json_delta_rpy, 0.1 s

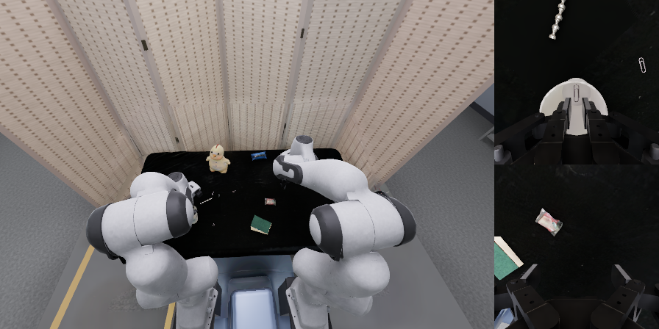R 479 -213 210, 0 0 -100, 53 -85 0, 85. L 373 329 89, 0 0 -100, -63 -78 1, 15. Camera -120 33 1109, 63 -1 -78, -1 -100 1

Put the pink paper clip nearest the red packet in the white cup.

{"left": {"position": {"x": 0.2, "y": 0.1, "z": 2.3}, "grip": 0.26}}
